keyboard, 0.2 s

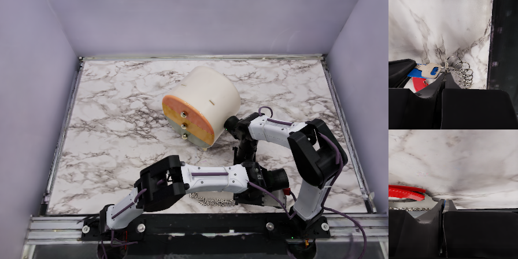R 162 941 325, -6 96 -29, 99 1 -16, 3. L 151 931 267, 15 98 9, -15 11 -98, 2. Camera 965, 0 87 49, 100 0 0

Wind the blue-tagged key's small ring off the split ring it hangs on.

R> r2 x3 L> a1 f1 s1 x2
